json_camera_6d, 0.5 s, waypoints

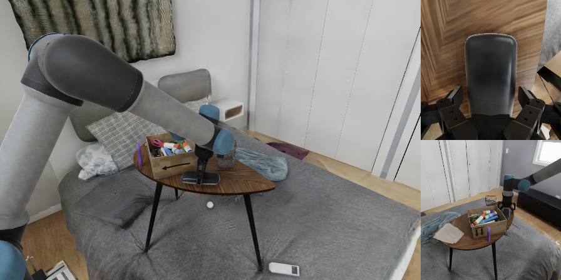R -40 151 978, -13 88 45, -13 43 -89, 78. Camera 586, -1 -90 -44
{"arm": {"position": [-0.040, 0.151, 0.978], "rotation": [0.983, 0.173, -0.055, -0.126, 0.434, -0.892], "gripper": 0.078}}

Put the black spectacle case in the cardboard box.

{"arm": {"position": [-0.040, 0.152, 0.979], "rotation": [0.983, 0.174, -0.055, -0.127, 0.434, -0.892], "gripper": 0.023}}
